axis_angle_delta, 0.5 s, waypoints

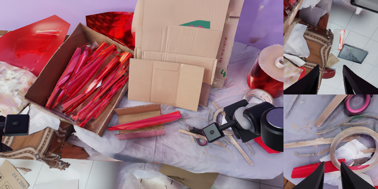R 445 -212 53, 2 -15 -99, 91 40 -4, 24. L 336 396 202, 0 0 -100, -97 -24 0, 35. Camera 260 3 664, 42 13 -90, 8 -99 -10

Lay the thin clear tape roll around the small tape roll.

right position: -0.4 -0.4 -3.2; rotation: 0.93 0.32 -0.20 0.2; gripper: 2.6
left rotation: 0.53 0.44 0.72 0.2; gripper: 3.6
